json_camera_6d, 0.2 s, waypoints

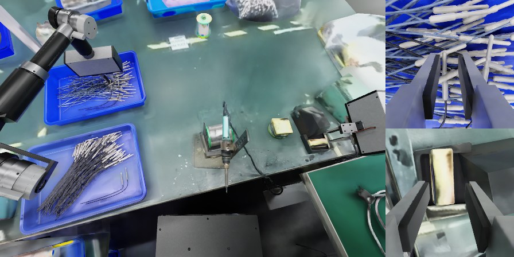R 451 24 583, -17 29 94, -4 -96 29, 25. L -329 -192 723, -2 25 97, 99 -15 6, 13. Camera 638, 0 -39 -92
{"right": {"position": [0.451, 0.024, 0.583], "rotation": [-0.984, -0.016, -0.175, -0.036, -0.956, 0.290], "gripper": 0.025}, "left": {"position": [-0.329, -0.192, 0.723], "rotation": [-0.162, -0.956, 0.244, 0.987, -0.151, 0.062], "gripper": 0.013}}

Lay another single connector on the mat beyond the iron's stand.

{"right": {"position": [0.450, 0.026, 0.584], "rotation": [-0.985, -0.014, -0.175, -0.039, -0.955, 0.294], "gripper": 0.024}, "left": {"position": [-0.332, -0.193, 0.722], "rotation": [-0.169, -0.955, 0.242, 0.985, -0.157, 0.067], "gripper": 0.013}}
